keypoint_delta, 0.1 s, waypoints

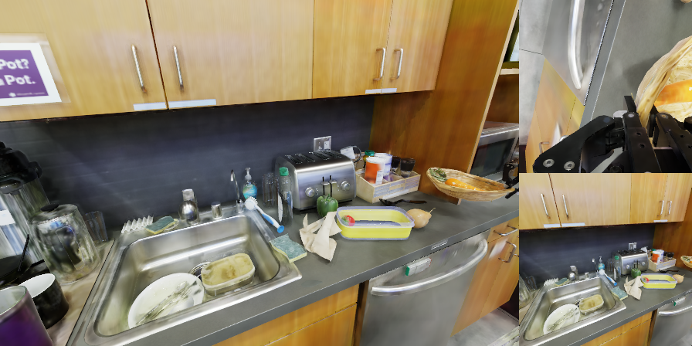R 793 348 620, -25 91 34, -55 -42 72, 12. Camera 485, -2 34 94, 100 6 0

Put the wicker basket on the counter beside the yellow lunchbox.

R503579501496497502508507486
